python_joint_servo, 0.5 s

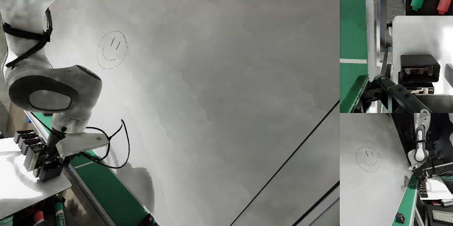R joints -5 0 -6 -165 -1 163 -101, 332 -66 77, -4 0 -100, -100 -1 4, 77. Camera 92 -425 511, 91 34 -23, 41 -79 45
arm.servo_j([-0.085, -0.003, -0.112, -2.882, -0.012, 2.836, -1.763])
arm.gripper.move(0.077)

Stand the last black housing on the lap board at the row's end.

arm.servo_j([-0.022, -0.155, 0.032, -2.865, 0.003, 2.708, -1.291])
arm.gripper.move(0.076)
